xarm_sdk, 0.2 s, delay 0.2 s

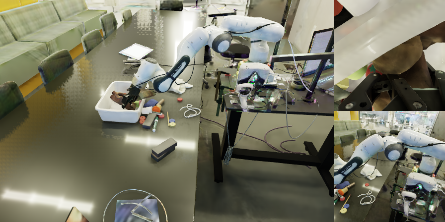R 808 331 56, 49 13 -86, 35 87 33, 47. Camera 386 1437 833, 12 -81 -58, -99 -14 0
arm.set_servo_cartesian([807.6, 330.6, 56.0, 158.8, 22.7, 149.6])
arm.set_gripper_position(454)

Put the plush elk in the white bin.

arm.set_servo_cartesian([807.6, 330.6, 56.0, 158.9, 22.7, 149.6])
arm.set_gripper_position(700)
